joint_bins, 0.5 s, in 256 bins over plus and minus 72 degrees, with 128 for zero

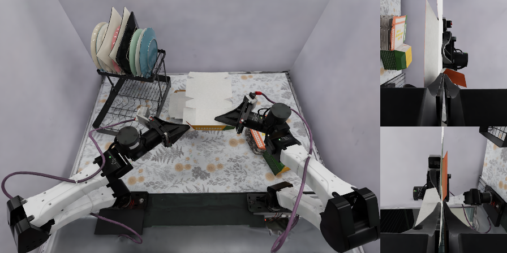R joints 17 59 32 27 -49 91, 229 -72 294, 39 92 -2, -2 -1 -100, 2. L joints -48 42 30 9 0 -91, 189 43 303, 68 -73 -4, 4 -2 100, 0. Camera -140 6 849, 52 3 -86, 2 -100 -2

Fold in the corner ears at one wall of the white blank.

128 128 128 128 128 128 1 129 128 128 129 129 128 1
